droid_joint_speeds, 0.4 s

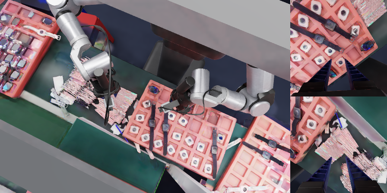R joints -50 -76 55 -120 -70 66 -72, 345 -229 123, 21 18 -96, 65 -76 0, 47. L joints -30 36 -44 -137 36 105 56, 249 74 110, 22 -19 -96, -65 -76 1, 46. Camera 453 14 1086, -19 -9 -98, -42 91 0

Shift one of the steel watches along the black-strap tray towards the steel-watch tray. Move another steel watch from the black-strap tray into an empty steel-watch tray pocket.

[0.10, 0.27, 0.02, -0.46, 0.29, 0.05, -0.29, 0.54, 0.05, 0.22, 0.09, -0.07, 0.14, 0.12, -0.71, 0.55]
